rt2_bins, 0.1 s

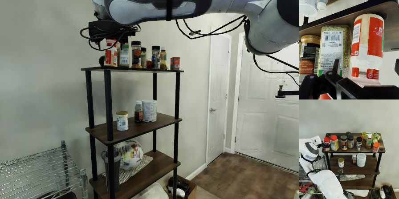R 749 238 430, 72 -40 -57, 48 88 -1, 88. Camera 122 549 308, 75 -65 -16, -65 -76 0

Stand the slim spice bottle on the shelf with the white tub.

0 128 128 128 128 128 128 0
